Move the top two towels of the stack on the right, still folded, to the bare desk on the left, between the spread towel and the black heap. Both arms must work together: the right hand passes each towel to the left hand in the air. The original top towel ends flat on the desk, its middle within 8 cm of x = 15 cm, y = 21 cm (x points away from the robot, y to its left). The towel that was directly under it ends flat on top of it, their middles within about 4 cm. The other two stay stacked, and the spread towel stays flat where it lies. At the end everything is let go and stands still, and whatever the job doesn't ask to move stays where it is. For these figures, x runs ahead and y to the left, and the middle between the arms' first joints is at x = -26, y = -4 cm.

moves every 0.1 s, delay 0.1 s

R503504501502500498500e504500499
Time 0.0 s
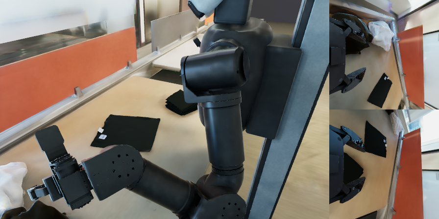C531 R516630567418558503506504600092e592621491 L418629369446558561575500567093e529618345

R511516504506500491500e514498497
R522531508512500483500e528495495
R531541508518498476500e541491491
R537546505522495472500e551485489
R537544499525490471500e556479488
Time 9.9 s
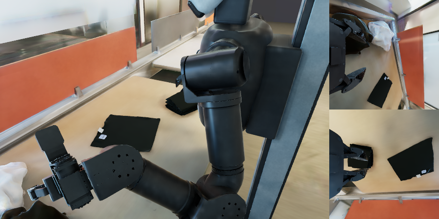C531 R518640542456583533434445551029e628600503 L418629369446558561575500567093e529618345

R511510505500502500500e508498485
R512510506500503500500
R512511506
R511510505500502500500
R512510505500503499500
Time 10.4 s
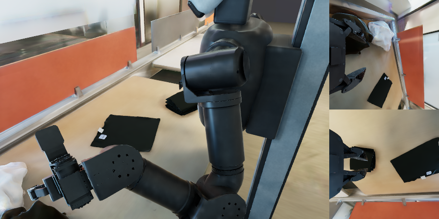C531 R523645545457583535436444553029e632598498 L418629369446558561575500567093e529618345

R512510504
R511510505500502500500
R512510505500503500500
R512511505
R511510505500502500500
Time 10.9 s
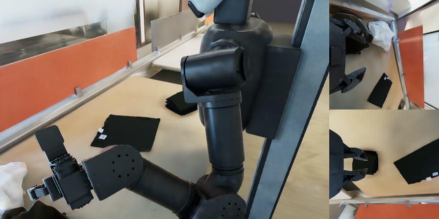C531 R528650547458583537438444555029e635596494 L418629369446558561575500567093e529618345

R512510505
R511510505500502499500
R512510505500503499500e503500490
R511509505e503500489
R510509505500502500500
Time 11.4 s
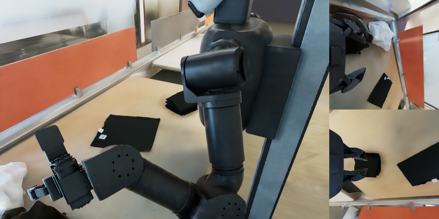C531 R533654549459583538439444557029e637594490 L418629369446558561575500567093e529618345

R510508505
R508507503500502500500
R508506503
R506505503
R506506503499501500500
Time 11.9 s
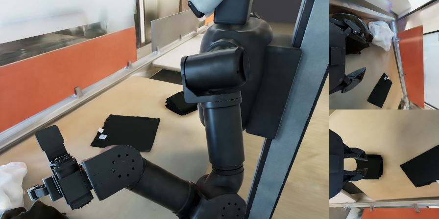C531 R537657551460583539441444558029e638593488 L418629369446558561575500567093e529618345

R506505503
R506504503500502499500
R505504502
R503504501
R503504502
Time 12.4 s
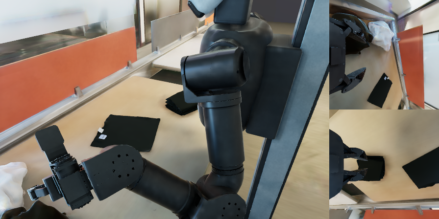C531 R539659552462583539442445560029e639593487 L418629369446558561575500567093e529618345

R504504502
R505504502500501500500
R505503502
R504503501
R504504502500501500500
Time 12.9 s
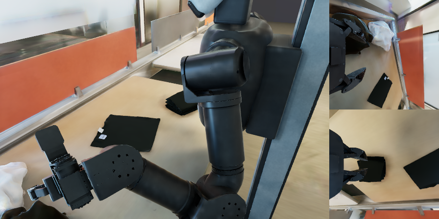C531 R541661553462583540442445560029e639592486 L418629369446558561575500567093e529618345

R504504502
R504504502
R504503501
R503502501
hold
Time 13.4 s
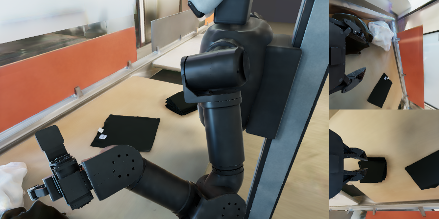C531 R542662553462583540443445561029e639593485 L418629369446558561575500567093e529618345

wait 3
R497505502501504501500
R494510503502507501500
R491513501501508502500
R491511501501507502500
R492510502501506501500
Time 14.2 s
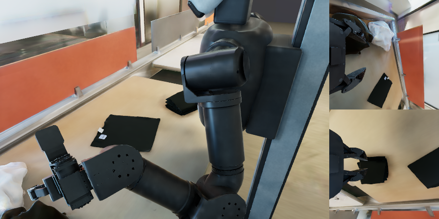C531 R541666555465582546450442565029e635598483 L418629369446558561575500567093e529618345

R492509502501505501500
R493508502500505501500e490510503
R494507501500505501500e492508505
R493506502501504501500
R494506501501503501500
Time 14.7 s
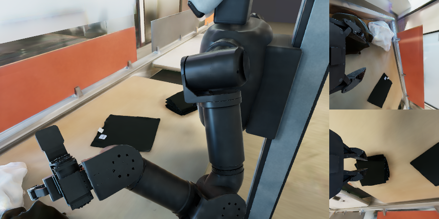C531 R538670556469581550457441568029e630603483 L418629369446558561575500567093e529618345

R497504501
R498504500
R499505500e501499507
R499505500e501498508
R499505500
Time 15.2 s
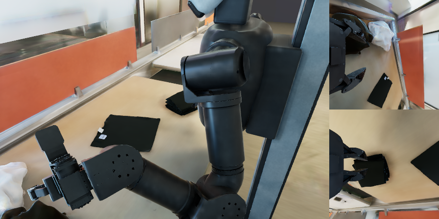C531 R537672557469580551458440569029e629604484 L418629369446558561575500567093e529618345

R499505500
R499505500
R499505500
R499505500
R499505500
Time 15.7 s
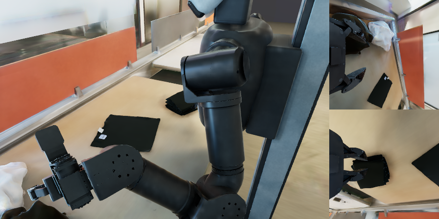C531 R537675557469580551458440569029e628604485 L418629369446558561575500567093e529618345

R499505499
R499505499e500499506
R499505499e500499506
R499504500
R499502499
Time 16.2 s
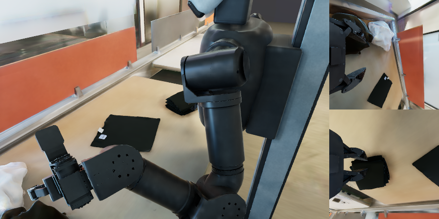C531 R537677557469580551458440568030e628604486 L418629369446558561575500567093e529618345

hold
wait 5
R501501499500500500494
R501502498500500500494
R502501498500499500488
R503500497499500500490
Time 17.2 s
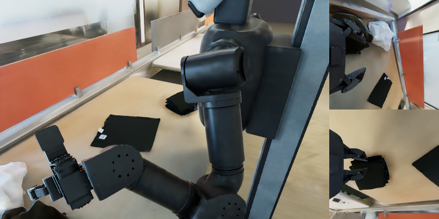C531 R537677557468580551458440568024e628604486 L418629369446558561575500567093e529618345

R503499496499500500486
R503499496500500500490
R502500498500500500483
R501500499500500500486
R501500500500500500489
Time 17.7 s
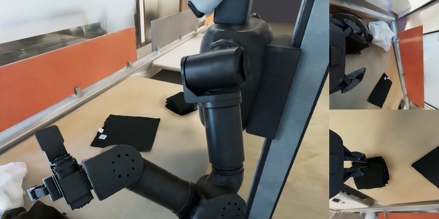C531 R537677556468580551458440568010e629604485 L418629369446558561575500567093e529618345

R501500500500500500490
R500500500500500500490
hold
hold
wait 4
R500498500504501503490
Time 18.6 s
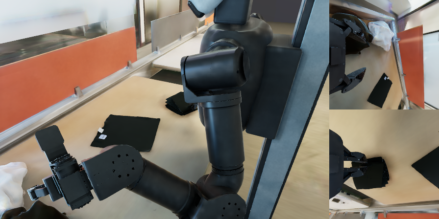C531 R538677555468580551458440568010e630603484 L418629369446558561575500567093e529618345

R500496501508501506490
R502495498508500505490
R503492498508500504491
R500476494503500502491e510490502
R498463489498500499491e510489512
